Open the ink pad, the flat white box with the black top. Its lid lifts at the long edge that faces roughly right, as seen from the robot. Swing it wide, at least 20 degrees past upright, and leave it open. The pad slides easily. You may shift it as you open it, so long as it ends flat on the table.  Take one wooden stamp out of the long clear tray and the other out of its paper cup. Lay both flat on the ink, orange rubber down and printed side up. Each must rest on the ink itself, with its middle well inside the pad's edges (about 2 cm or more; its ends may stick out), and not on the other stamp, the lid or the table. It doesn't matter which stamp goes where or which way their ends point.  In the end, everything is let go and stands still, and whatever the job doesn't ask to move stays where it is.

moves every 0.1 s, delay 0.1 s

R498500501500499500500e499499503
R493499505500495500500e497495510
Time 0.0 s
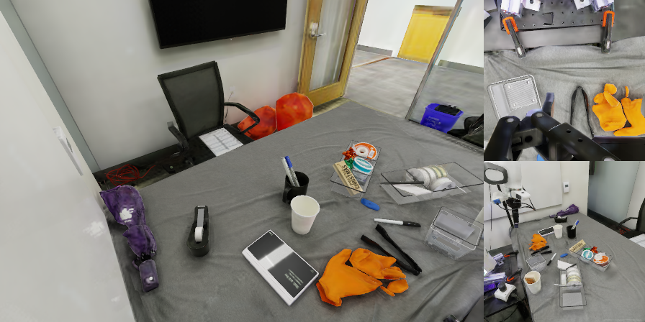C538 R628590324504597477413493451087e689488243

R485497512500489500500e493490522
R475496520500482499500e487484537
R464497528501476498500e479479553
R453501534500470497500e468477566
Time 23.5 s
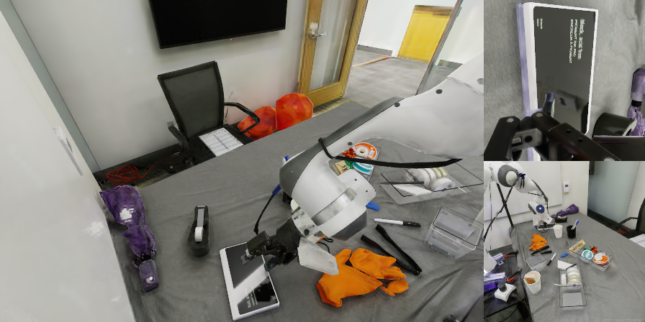C538 R501648327431569481433428483087e611519313

R493519502501502497500
R490519501501502497500
R487519502501502498500
R487516503502502498500
R489514504502502498500
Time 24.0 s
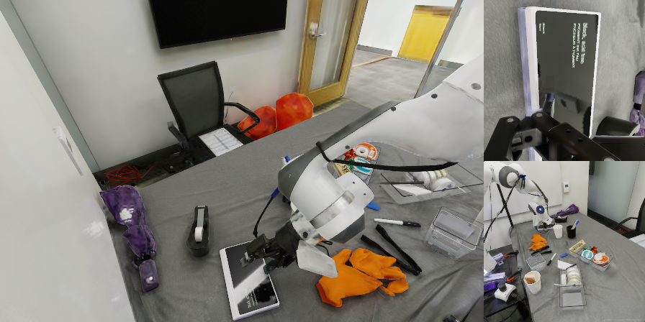C538 R500650326431569480433428483087e610520313

R492513505502502497500
R493512506502502497500
R494512506502502497500
R494512506502502497500
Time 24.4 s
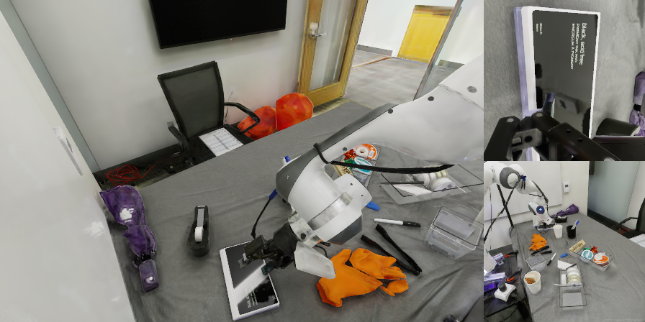C538 R499650326431569480433428483087e610521313

R495511504502502498500
R496508502
R498505501
R499502502
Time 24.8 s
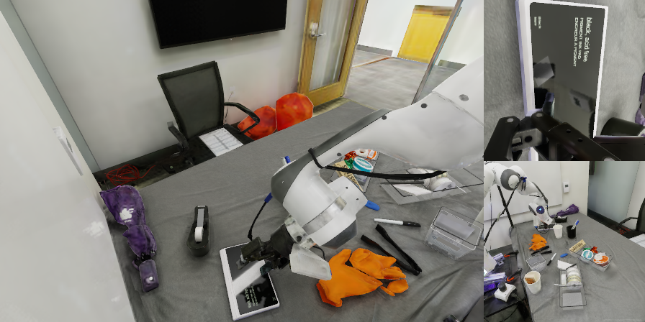C538 R498653327432571483431430482088e608523313

R501501501
R502501501
R502501500
R502501500
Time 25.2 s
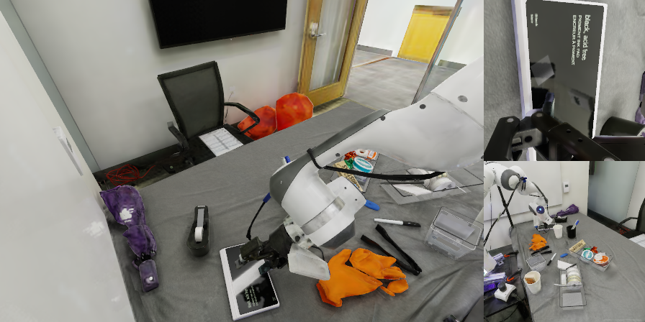C538 R497653327432571483431430483087e607524312

R502501500
R502501500
R503497501500501500500
R504492502500504499500
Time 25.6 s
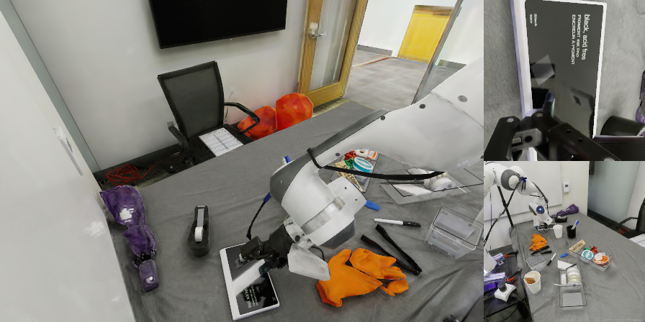C538 R497653328432571483431430484087e607524312

R511490506500502499500
R518488509500498499500
R526488512500493499500
R533488514500490499500
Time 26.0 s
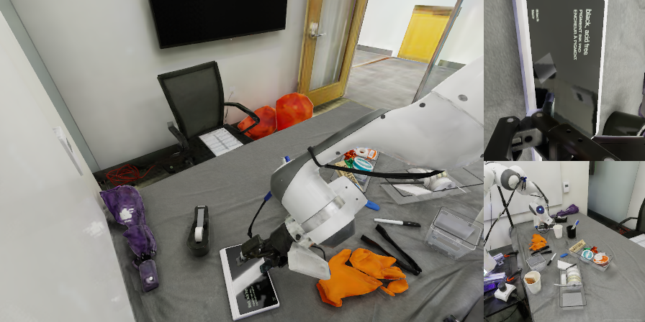C538 R499653330432572485430431484087e608523313

R529494509499491500500
R522500503498492500500
R514503495498494500500
R505502491498495500500
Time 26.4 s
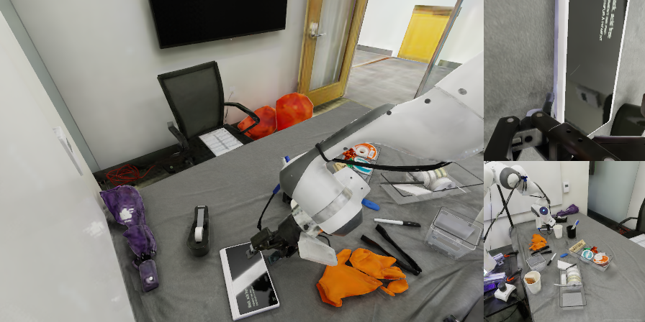C538 R505655335434573482430431480087e611522315

R500498490498496501500
R499495491498496501500
R498492492499497501500
R498491493499497501500
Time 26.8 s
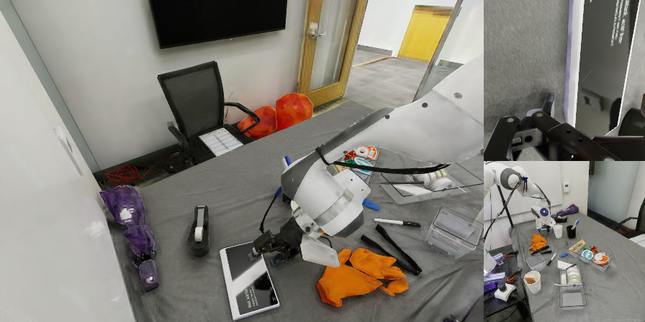C538 R507657335435573480430432479087e610523316

R497491493499497501500
R497491493499497501500
R498491494
R499492496
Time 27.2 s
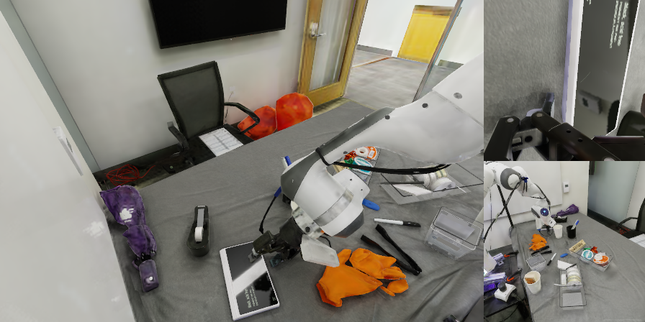C538 R506656334435573479431431478087e611523316

R500493497
R502494498
R503496499
R503498499
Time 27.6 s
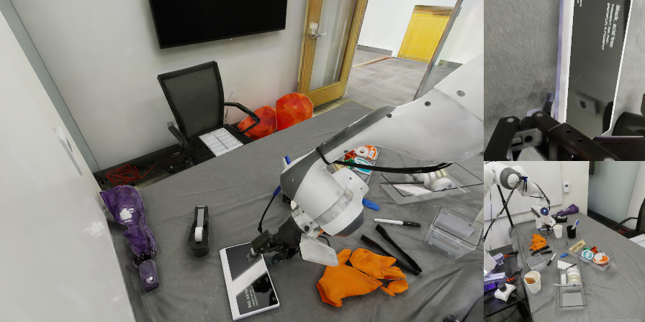C538 R505655333434572478431431478087e611522316

R503499499
R502500500
hold
hold
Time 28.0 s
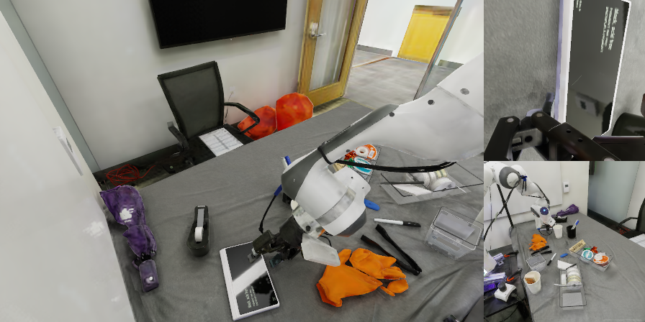C538 R506654333435572478431431478087e611521315

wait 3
R499502501
R499503500
R498505500
R498506500
R498508500
R497509500
R497511500
R497512500
R496513501
R495513501
R494513502
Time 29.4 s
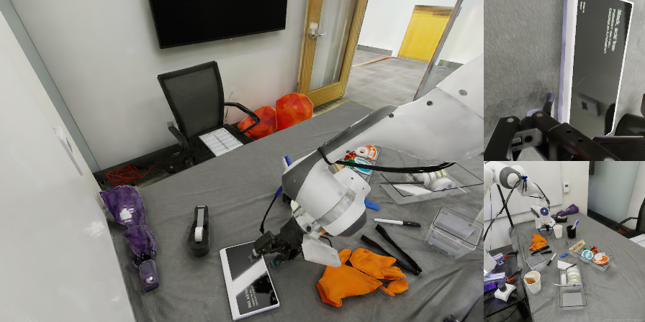C538 R507655332435573477431431478087e611522316

R493513502
R492513503
R492513504
R491512504
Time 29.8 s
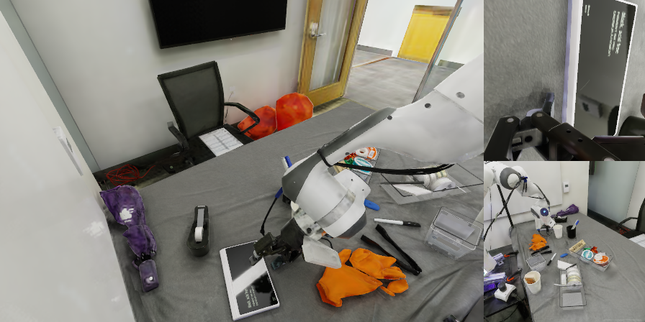C538 R507657332435573477430431479087e611522316

R491511504
R491510504
R492509504
R492509504
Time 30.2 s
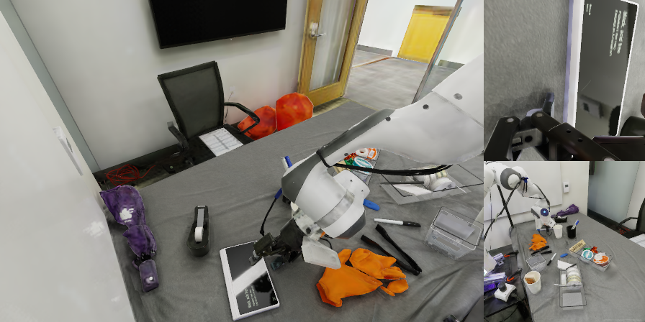C538 R507657332435573477431431479087e611523316

R493509503
R500500500500500500500
R500500500
R501499499
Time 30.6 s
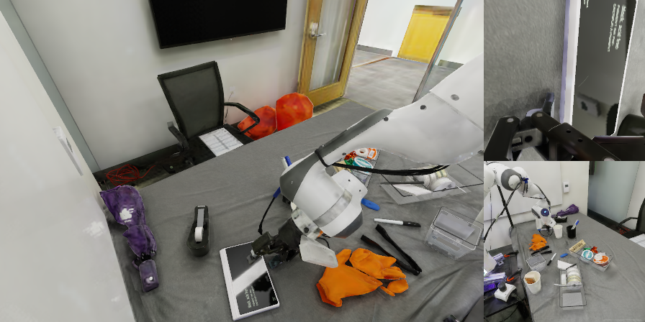C538 R505657333434572477431431479087e610524316

hold
R498499499
R496499498
R494499498
R492499497
R491499497
R491499497
R492499498
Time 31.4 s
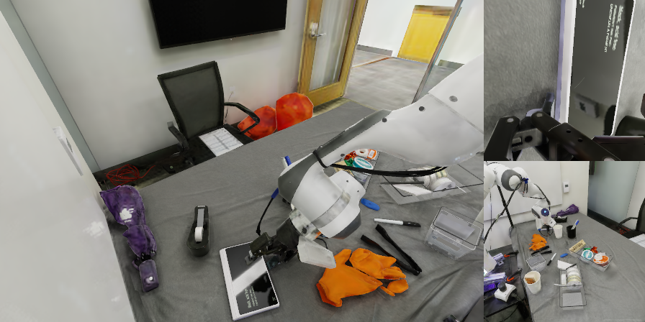C538 R503657332434572477432430478087e610524316

R492499498
R492499498
R491499498
R491498498
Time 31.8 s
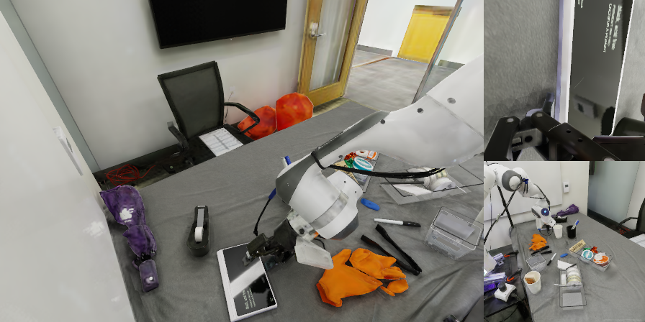C538 R502657332434571476432430478087e609525316

R491498499
R491498499
R492499499
R492499500
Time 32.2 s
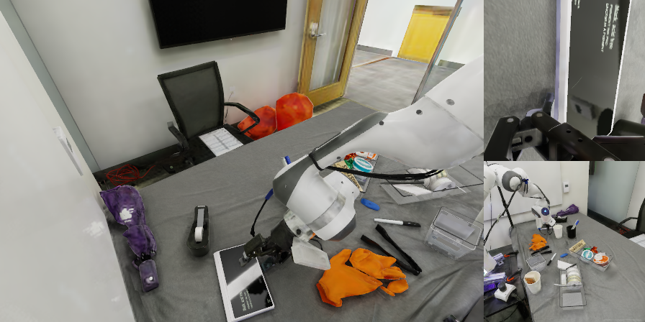C538 R499656331434571476432430478087e608526315

R492498500
R492498500
R492497500
R492496500
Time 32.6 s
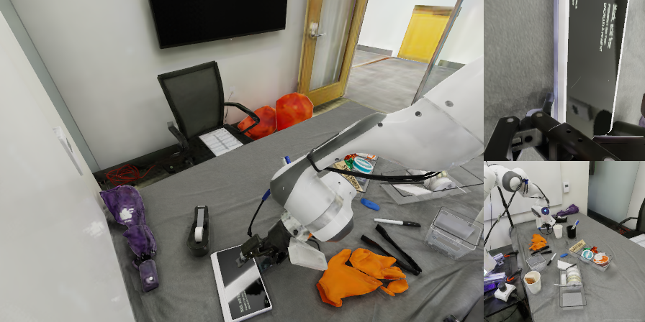C538 R497656330434571476433429478087e607526314

R493495501
R495496501
R497497502
R498498502
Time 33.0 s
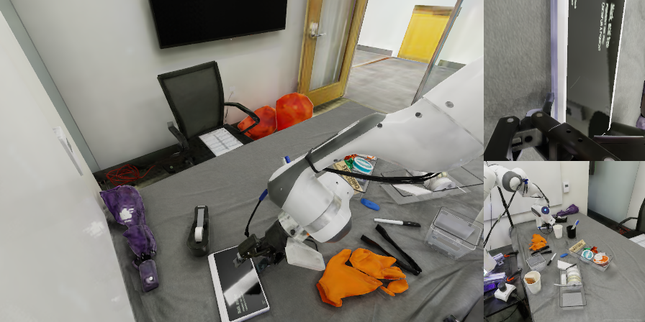C538 R496655329434571475433429478087e607526314

R499498503
R499498503
R499499502
hold
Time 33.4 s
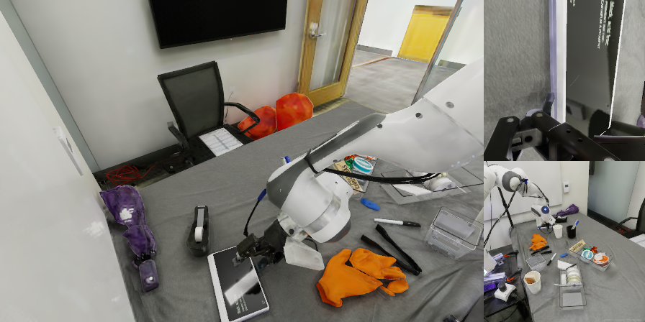C538 R495655330434572477431430479087e606526313

hold
hold
hold
R501498500
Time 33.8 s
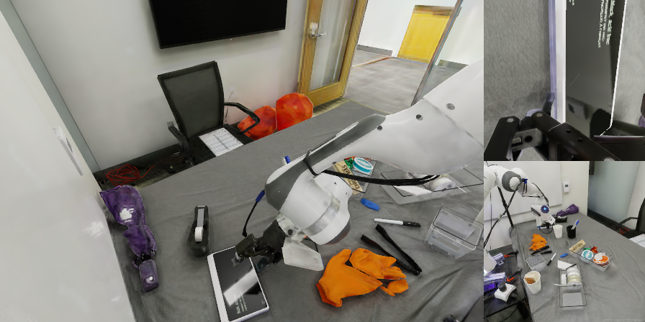C538 R495654330435572478431431479087e606526313

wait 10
R502500499
R502500499
R502500499
R502500499
hold
hold
hold
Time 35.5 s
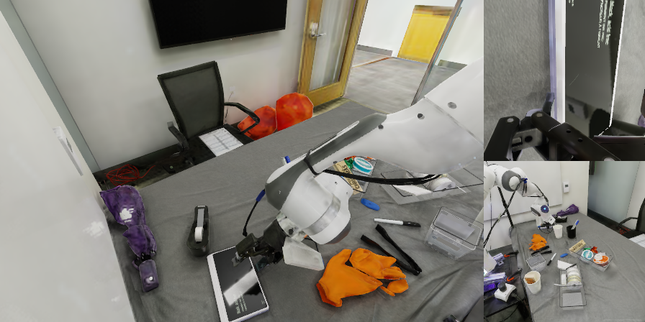C538 R496654330435573477431431478087e606526313

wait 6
R501500500
R503500501
R504501501
R504502501
R503504501
R501505500
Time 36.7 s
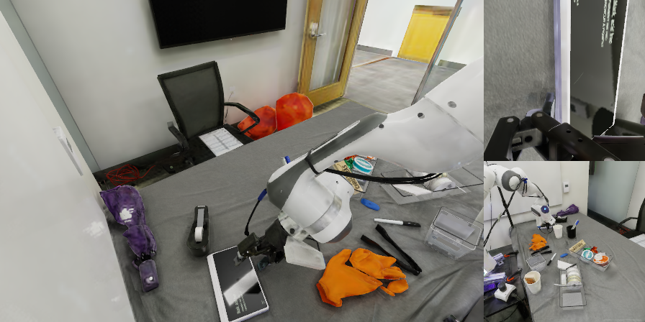C538 R497655331435573477430431479087e607526313

R499505499
R498505499
R498504499
R497504500
R497504500
R497504500
R497504500
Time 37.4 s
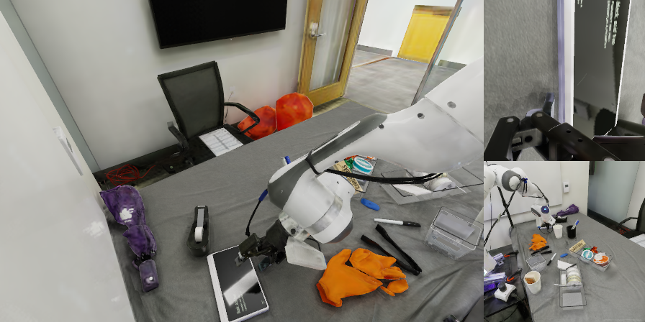C538 R497655331435573477430431479087e607526313

R497504500
R497504500
R497503501
R496501501
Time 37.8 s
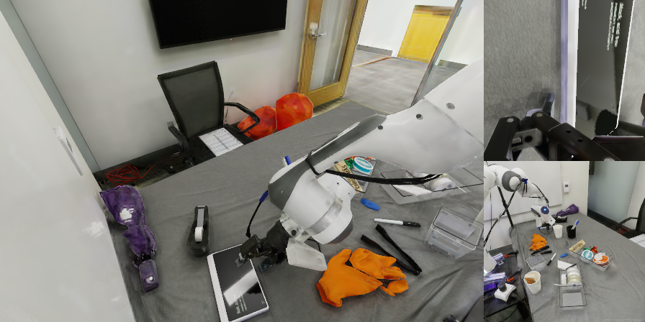C538 R498656330435573477431431478087e607526313

R496500502
R497499502
R498500501
hold
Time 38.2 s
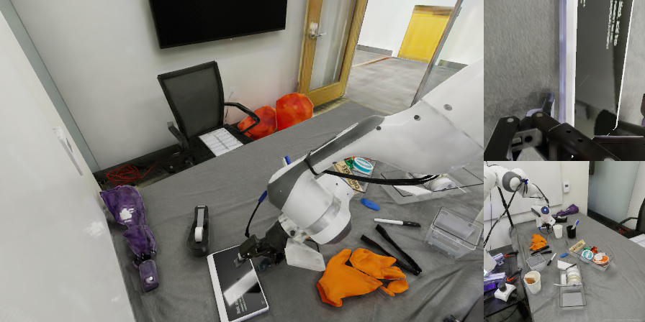C538 R497656330435572477431431479087e606527313

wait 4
R499500500
R498499499
R496499498
R495500498
R494500498
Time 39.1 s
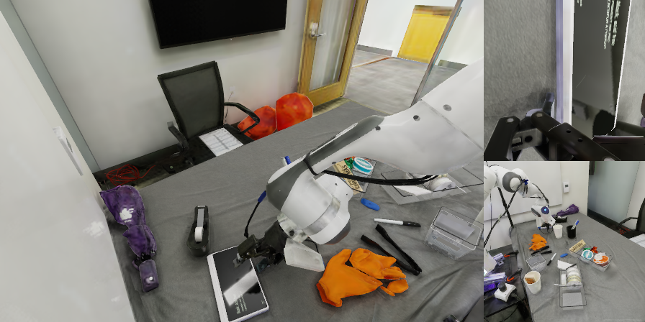C538 R496656330434572477432430479087e606527313

R494500498
R494499498
R494499497
R493497497
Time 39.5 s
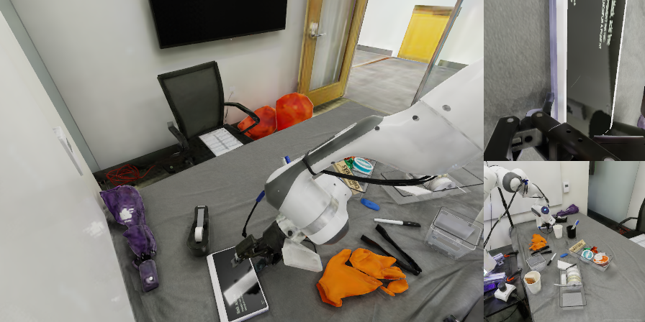C538 R495655330434571477432430479087e606527313

R492496497
R492493497
R492492497
R492490497
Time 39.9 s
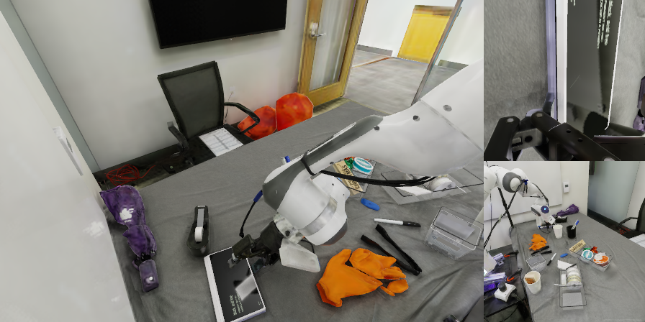C538 R492654329433571476433429479087e605527313

R493489498
R494488498
R495487498
R496488498
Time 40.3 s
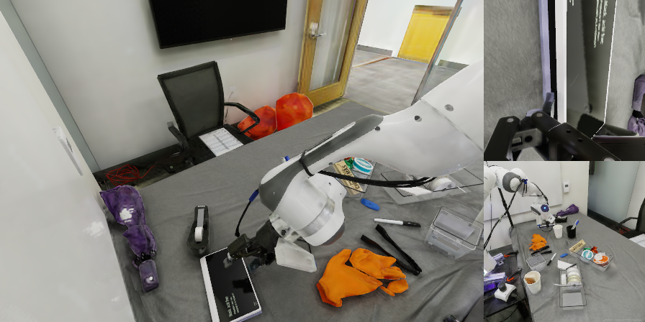C538 R490652328433570476433429479087e605527312

R498488498
R500490499
R502492500
R503493501
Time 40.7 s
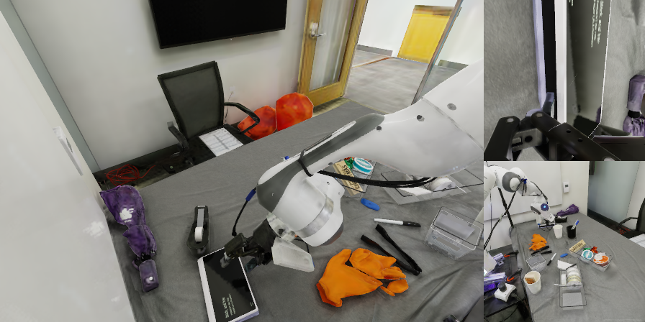C538 R488650327433570476433429479087e605527311

R503494501
R503494501
R503495500
R504496498
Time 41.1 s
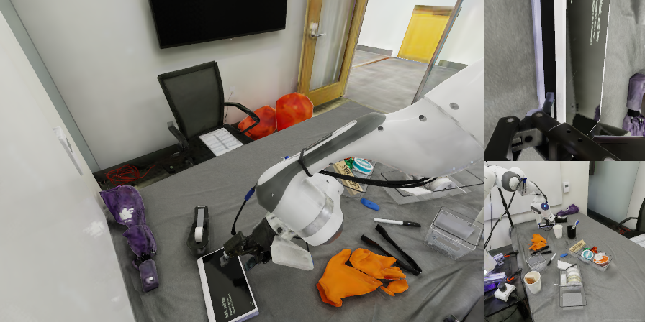C538 R488649328434571477432430478087e604526310

R505499498
R506501498
R505502499
R503502500
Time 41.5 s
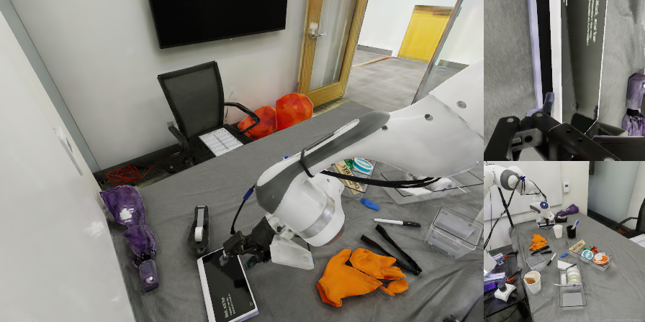C538 R488648328435572478431431479087e604525309

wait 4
R502500500
R505500501
R505504501
R505506501
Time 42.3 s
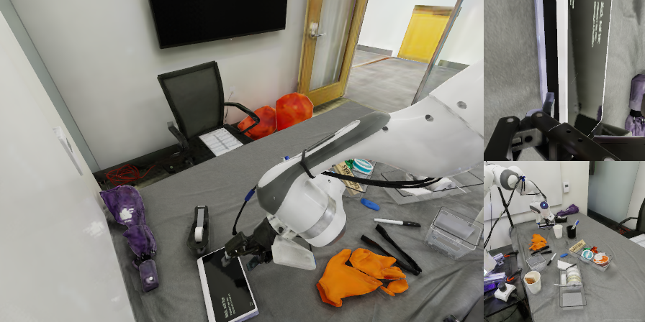C538 R489649328435573477430432479087e605525309

R502508500
R498510500
R494510499
R490511498
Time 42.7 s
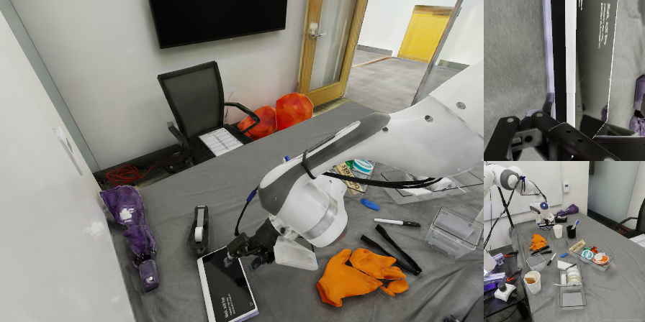C538 R491651328436573477430432479087e605525309

R487511497
R484511497
R481509497
R480508498
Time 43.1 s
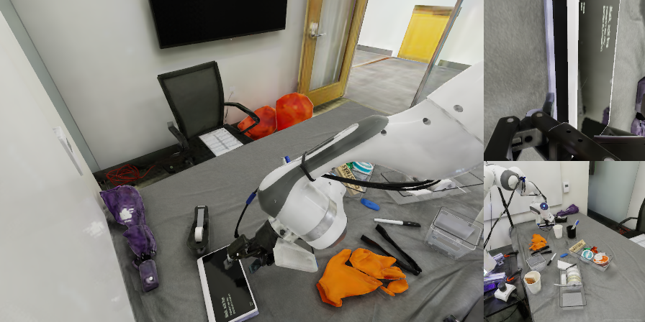C538 R490652327436573477430432479087e604526309

R482508499
R485508501
R488508502
R490508503
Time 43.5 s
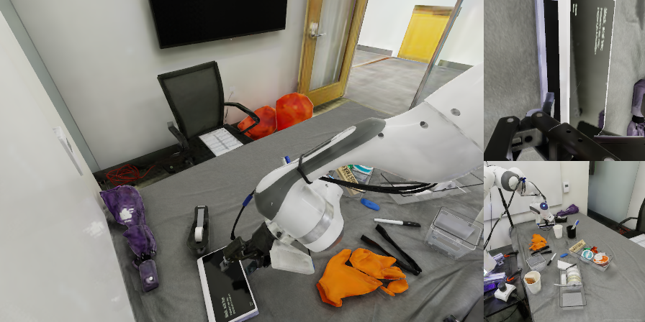C538 R488651326436573476430431478087e603527309

R490508503
R490508503
R491508502
R494507501
